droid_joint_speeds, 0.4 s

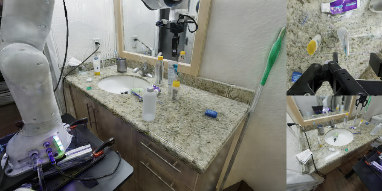R joints -5 22 -7 -87 2 109 50, 660 -128 234, 0 0 -100, 90 44 0, 57. Camera -87 -574 398, 66 60 -44, 68 -74 1

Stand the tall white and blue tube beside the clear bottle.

[0.00, 0.04, 0.01, -0.23, 0.00, 0.28, -0.03, 0.36]
